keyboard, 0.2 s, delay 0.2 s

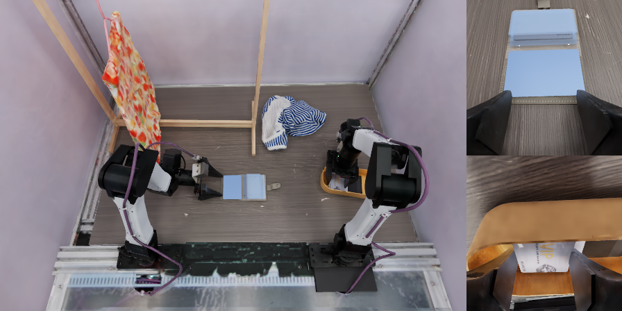R 357 948 426, 3 100 -1, 98 -3 -21, 54. L -68 939 418, 98 19 0, 0 0 -100, 71. Camera 968, -2 87 50, 100 2 0

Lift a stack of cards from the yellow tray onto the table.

R> a16 r13 s3 q2 x11 L> x1
